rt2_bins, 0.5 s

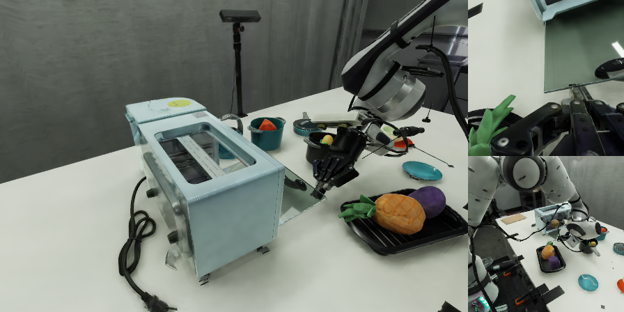R 559 113 44, -11 81 -58, 93 -12 -35, 0. Camera 283 560 445, 70 -50 -52, -59 -81 -2

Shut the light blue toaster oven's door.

0 133 176 187 128 128 128 254
